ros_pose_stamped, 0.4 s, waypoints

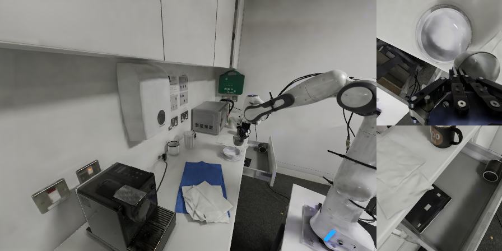R 532 -181 125, 11 -6 -99, 71 -70 12, 5. Camera 228 782 606, 60 -71 -36, -76 -65 0
pose: {position: {x: 0.5318, y: -0.1807, z: 0.1248}, orientation: {x: 0.920, y: 0.386, z: 0.038, w: 0.050}}
gripper: {position: 0.0049}

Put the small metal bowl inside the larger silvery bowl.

pose: {position: {x: 0.5314, y: -0.1302, z: 0.1259}, orientation: {x: 0.909, y: 0.411, z: 0.028, w: 0.057}}
gripper: {position: 0.0000}
